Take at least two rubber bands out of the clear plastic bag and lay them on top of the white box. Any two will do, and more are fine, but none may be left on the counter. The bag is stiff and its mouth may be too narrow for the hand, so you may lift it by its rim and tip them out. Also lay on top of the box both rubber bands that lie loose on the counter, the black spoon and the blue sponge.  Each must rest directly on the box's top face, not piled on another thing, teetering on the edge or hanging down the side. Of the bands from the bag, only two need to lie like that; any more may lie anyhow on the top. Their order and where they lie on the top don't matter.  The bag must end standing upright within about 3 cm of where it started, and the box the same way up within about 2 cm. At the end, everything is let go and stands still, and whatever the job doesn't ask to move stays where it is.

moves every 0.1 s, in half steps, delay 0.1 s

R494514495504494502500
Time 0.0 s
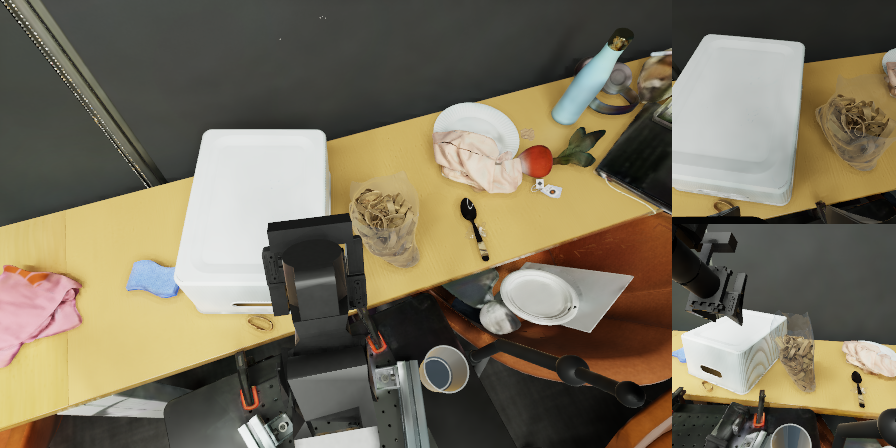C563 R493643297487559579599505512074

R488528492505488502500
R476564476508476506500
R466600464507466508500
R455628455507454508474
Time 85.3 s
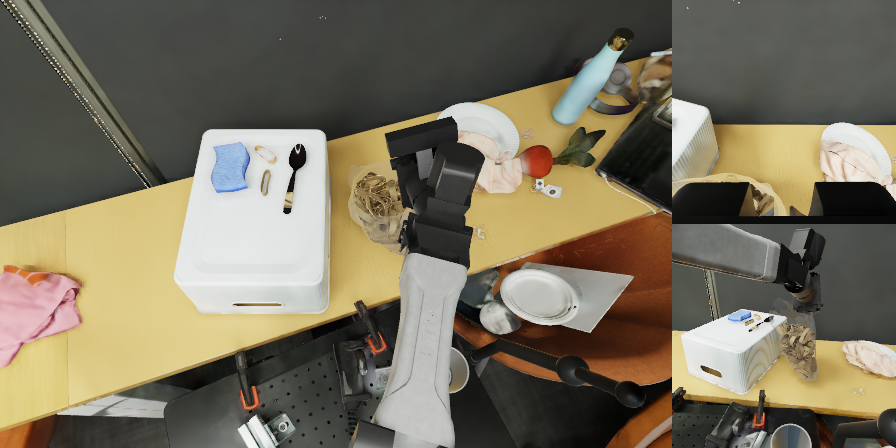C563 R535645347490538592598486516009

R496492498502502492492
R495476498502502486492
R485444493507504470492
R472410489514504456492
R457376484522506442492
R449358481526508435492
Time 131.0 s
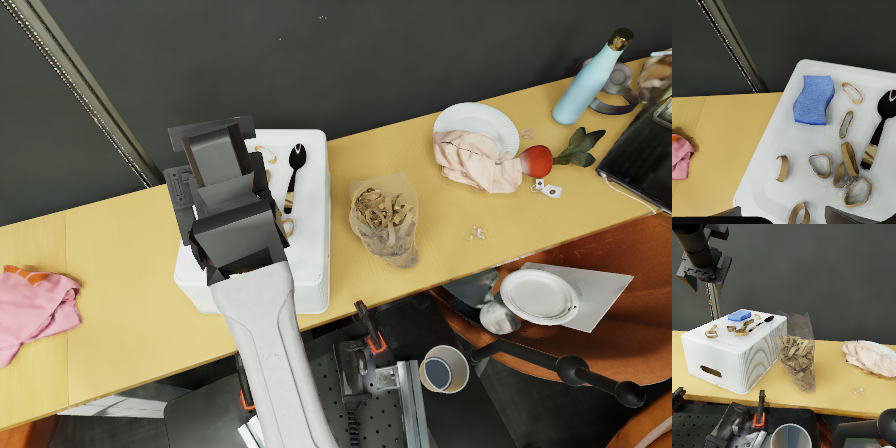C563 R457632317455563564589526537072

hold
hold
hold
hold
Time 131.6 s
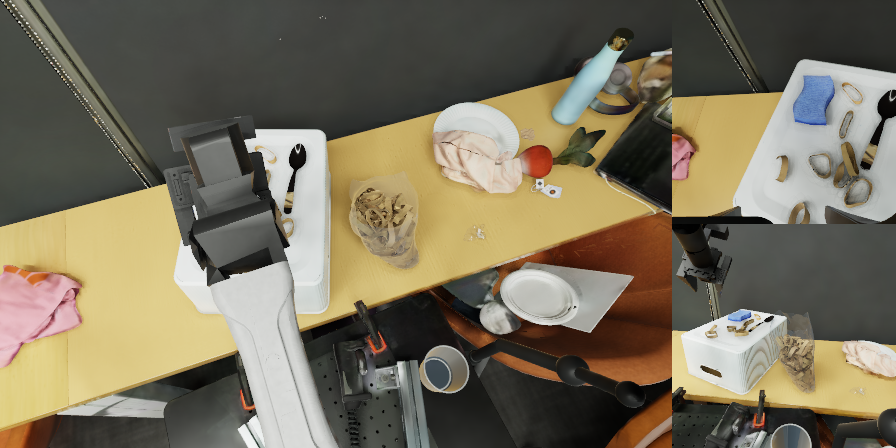C563 R457632317455563564589526537072

done
